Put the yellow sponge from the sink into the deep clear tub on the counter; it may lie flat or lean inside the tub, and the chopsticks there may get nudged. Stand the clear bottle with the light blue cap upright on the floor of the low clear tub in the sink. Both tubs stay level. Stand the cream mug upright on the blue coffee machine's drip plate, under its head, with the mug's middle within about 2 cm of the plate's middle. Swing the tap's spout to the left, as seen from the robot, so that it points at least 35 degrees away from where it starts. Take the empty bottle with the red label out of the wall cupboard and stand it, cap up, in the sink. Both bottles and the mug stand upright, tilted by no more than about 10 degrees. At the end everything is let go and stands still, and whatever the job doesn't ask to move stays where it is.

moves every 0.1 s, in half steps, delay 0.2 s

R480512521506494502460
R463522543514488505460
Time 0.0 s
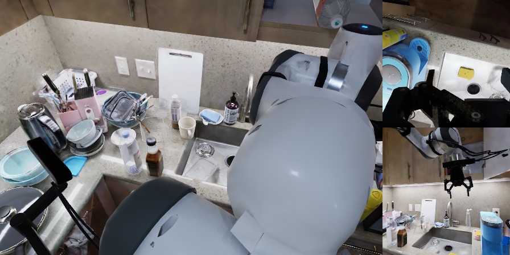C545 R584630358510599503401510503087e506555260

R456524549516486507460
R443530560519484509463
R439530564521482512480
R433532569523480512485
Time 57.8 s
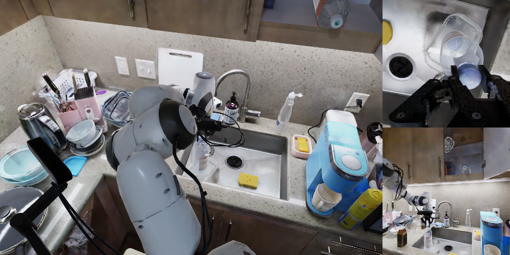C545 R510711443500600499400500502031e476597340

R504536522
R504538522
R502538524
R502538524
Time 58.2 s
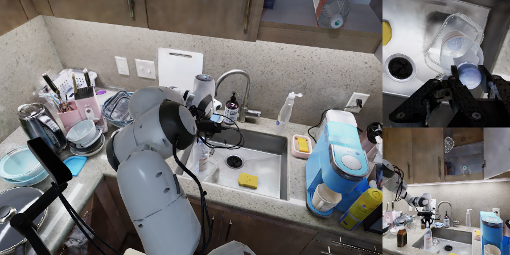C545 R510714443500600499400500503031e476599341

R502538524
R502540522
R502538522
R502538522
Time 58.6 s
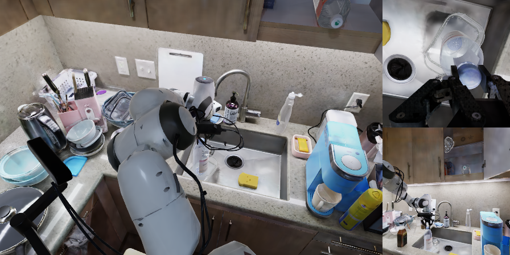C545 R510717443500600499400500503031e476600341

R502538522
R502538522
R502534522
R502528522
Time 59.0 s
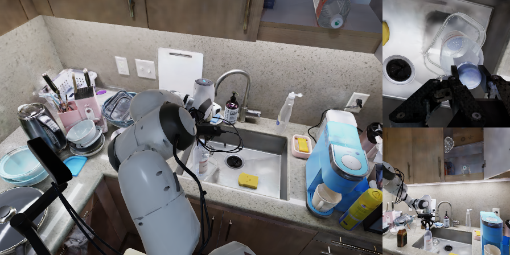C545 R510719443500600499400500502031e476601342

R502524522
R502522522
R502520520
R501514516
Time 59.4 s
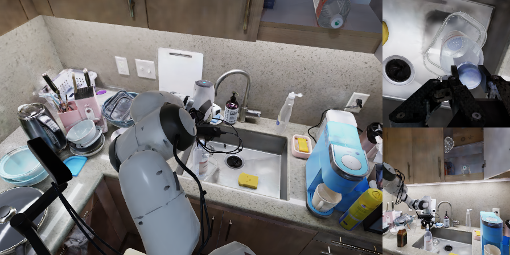C545 R510721444500600500400500503031e476602343

R500500500
R500500500
hold
hold
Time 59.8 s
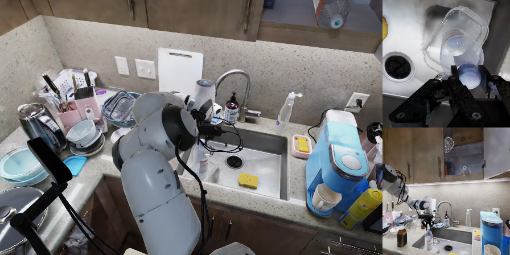C545 R511721446500600500400500503031e477604344

R500500498500500500540
R500500498500500500540
R500500496500500500540
R500498498500500500540
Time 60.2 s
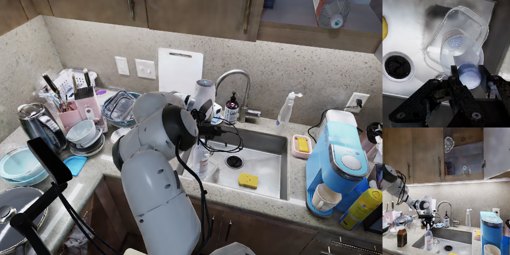C545 R511721446499600500400499502041e477604344

R502462498500502500533
R504426498500506500520
R521416494500520502507
R531414484498536504500
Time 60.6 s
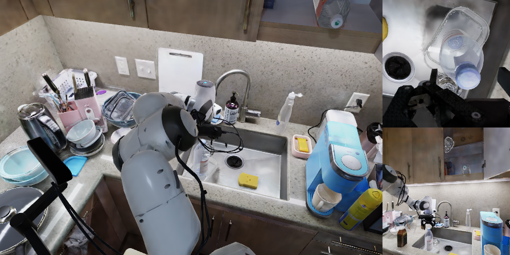C545 R512720447500600501400500502087e477604344

R540440475496548506500
R546468469496556506500
R549490468496558506500
R549502468496558506500
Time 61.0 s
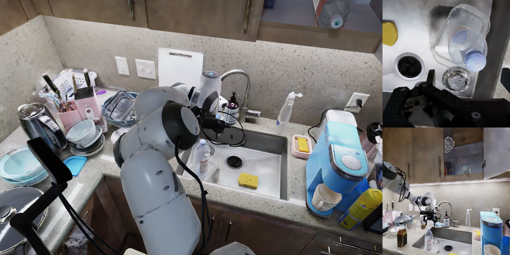C545 R517712447499600500401499517087e479602343

R551504468496560506500
R552506470496560506500e524488502
R554506472496560504500e524492504
R554508472496560504500
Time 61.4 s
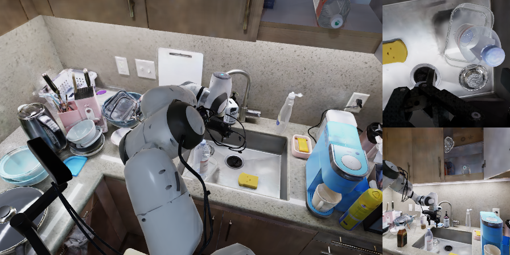C545 R525712445496600500411497546087e482601344

R550510474496558506500
R548510474496558506500
R550512476494558506500
R552510476494560504500
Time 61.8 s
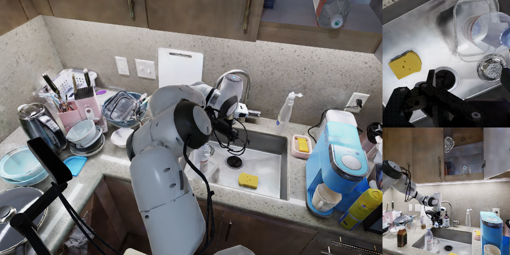C545 R534714442494600500427496568087e486602346

R554510476494560504500
R554508478494560504500
R554508478494558504500
R556508480494558504500
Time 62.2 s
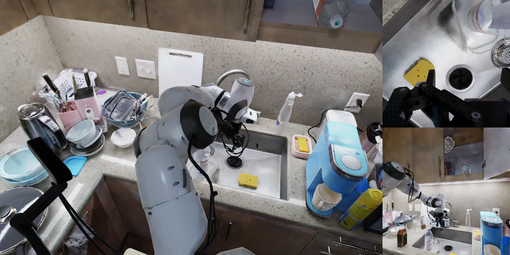C545 R542716440491600500448495585087e489603347

R556508480494558502500
R556508482494558502500
R555510484494558502500e528506506
R555512484494560504500e530508506
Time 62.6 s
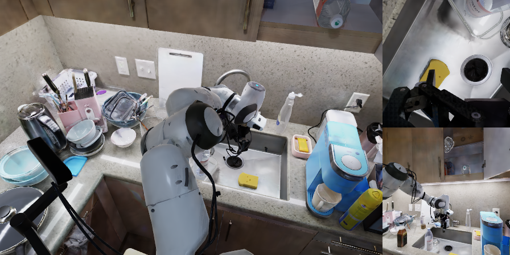C545 R549718438489599501470496595087e492604348

R557522488496560504500
R557532490496560504500
R555554494496552504500
R550572500496546504500
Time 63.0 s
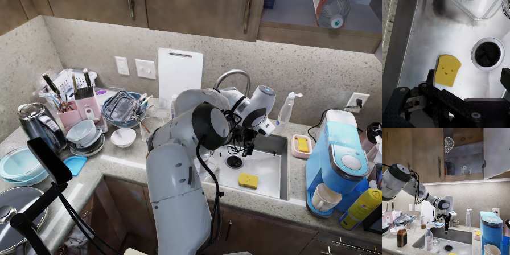C545 R559721435488599502501498600087e497607350

R544580503496540502500
R537588509496530500500
R531592514498522498500
R527594518498516498500
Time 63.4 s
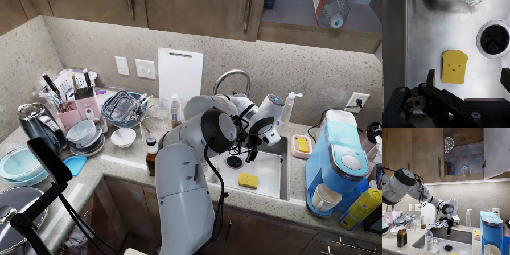C545 R566732434485599503519500598087e502614353

R519570517500512496500
R521570512500510496500
R521570508500508496500e534548505
R524578504500508498500e540550503
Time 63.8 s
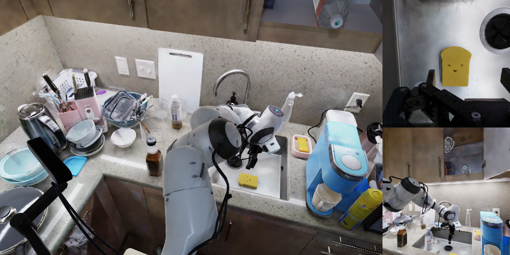C545 R568744435485599503523500597087e506623355

R522560504500508498500
R524556496498506498500
R524548496498506496500
R520542496498504496500
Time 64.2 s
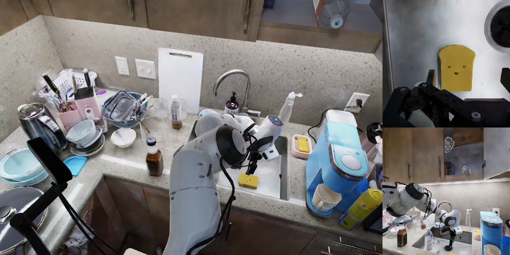C545 R570755434485599504524500597087e510630355

R518538497
R516532497
R514524501
R514518501
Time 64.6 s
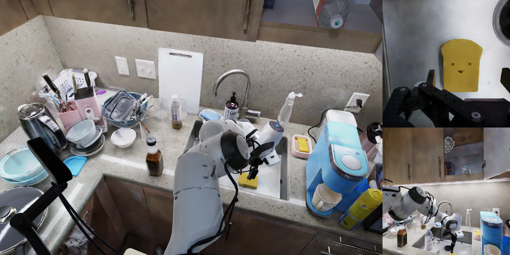C545 R572762432485599503524501597087e513635355

R512514503
R512512503
R512512503
R512514503
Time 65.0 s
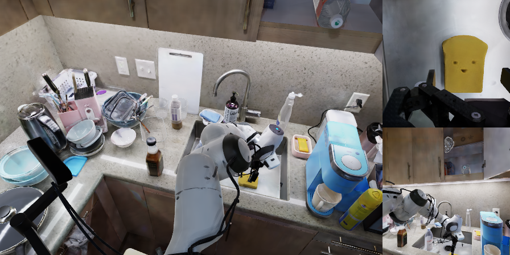C545 R574766431486599502524502597087e515638355

R510510503
R508504505
R508500507
R505496508
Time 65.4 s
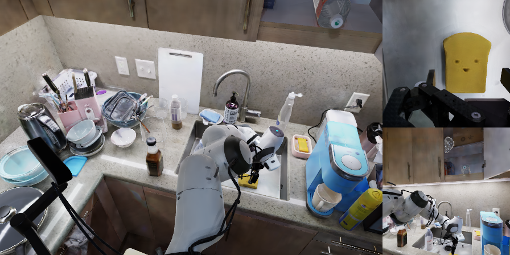C545 R574768430486599502524502597087e516640355

R505494508
R506494506
R504496504
R502496502
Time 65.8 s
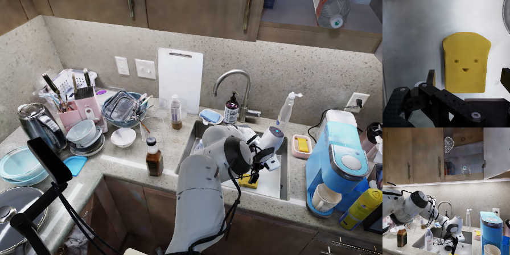C545 R575768431486599502524501597087e516640355

R500496502
R498496502
R498496500
R498496500
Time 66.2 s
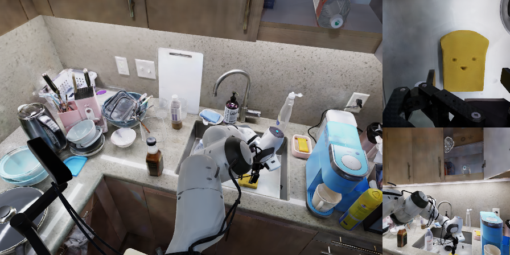C545 R575768431487599503525500597087e516640355

R498496498
R500496498
R498496498
R500496498
R500496498
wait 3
